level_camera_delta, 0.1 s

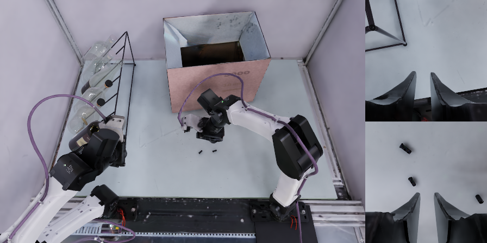R 93 887 446, -30 95 3, 3 -2 100, 20. L -227 775 342, 15 70 70, 98 -1 -19, 19. Camera 954, -2 86 51, 100 3 0

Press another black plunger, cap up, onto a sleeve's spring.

R505511483497488483501 L479493486490502503501
